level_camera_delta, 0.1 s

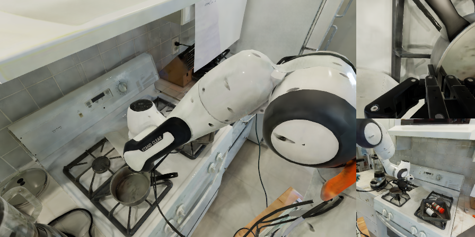R -155 713 414, -12 99 -5, -53 -11 -84, 5. Camera 786, -1 71 71, 100 1 0

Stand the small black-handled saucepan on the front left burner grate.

R493502503499499503495
